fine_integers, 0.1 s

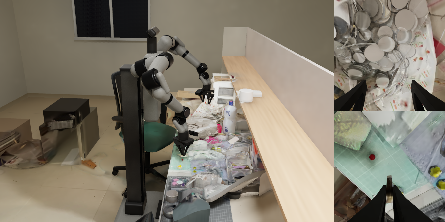R 240 -285 67, 3 -1 -100, 80 -60 3, 9. L 370 395 149, 1 1 -100, -77 64 0, 57. Base. Camera 303 -1765 856, -10 93 -34, 99 10 0
24043,-28498,6733,27938,13980,340,879,37046,39508,14891,-13325,28366,45,5666,0,0,0

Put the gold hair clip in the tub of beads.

26473,-27428,8573,27285,14435,786,0,37072,39512,14876,-13324,28352,56,5789,0,0,1
